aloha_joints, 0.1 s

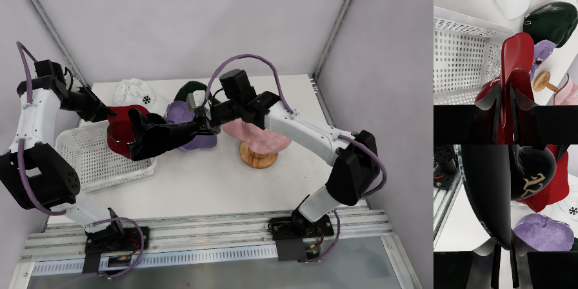R joints 39 86 76 -24 -51 -44, 240 41 266, -9 93 -36, 95 19 25, 10. L joints 15 92 88 -58 25 -26, 365 320 223, 53 -31 -79, 41 -72 56, 12. Camera -190 -9 841, 55 -3 -84, -7 -100 0
[0.261, 1.609, 1.538, -1.011, 0.439, -0.459, 0.14, 0.680, 1.508, 1.319, -0.424, -0.892, -0.774, 0.11]

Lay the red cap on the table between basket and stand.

[0.254, 1.622, 1.547, -1.016, 0.434, -0.479, 0.00, 0.674, 1.514, 1.313, -0.447, -0.878, -0.789, 0.00]
